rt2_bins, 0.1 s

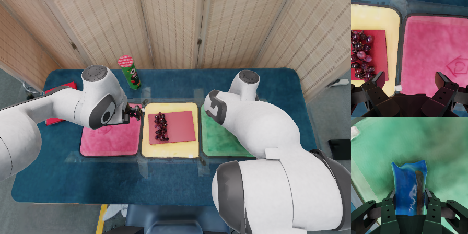R 628 -266 17, 0 0 -100, -91 41 0, 42. L 542 197 138, 0 -1 -100, -14 99 -1, 85. Camera 231 -57 881, 40 6 -91, 5 -100 -4

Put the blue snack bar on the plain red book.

0 128 128 134 128 128 128 128 128 128 128 128 128 128 1
